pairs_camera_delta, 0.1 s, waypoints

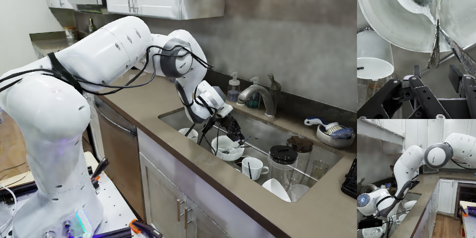R 306 103 1104, 63 75 18, 33 -48 81, 44. Camera 526, -2 -88 -47

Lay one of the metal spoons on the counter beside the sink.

position x=+2 y=+2 z=+3 rotation rx=+0.2 ry=-0.4 rz=-1.0 grip=+1
